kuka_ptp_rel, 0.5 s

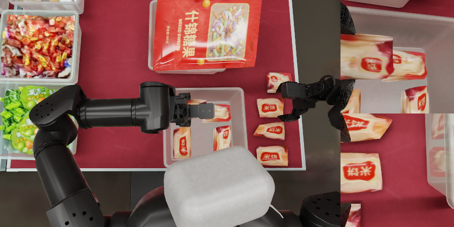R joints -36 -76 59 -103 -10 16 59, 368 -350 74, 0 31 -95, 100 0 0, 89. L joints -66 34 -83 -127 56 78 3, 343 -5 115, 20 -33 -92, -98 -2 -21, 65. Camera 151 67 1124, 17 0 -99, 0 -100 0

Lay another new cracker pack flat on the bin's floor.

R: GRIP(89.8)
L: PTP_REL {A1 0.51, A2 -1.60, A3 -12.36, A4 11.54, A5 -10.21, A6 -14.36, A7 -4.20}
L: GRIP(61.5)
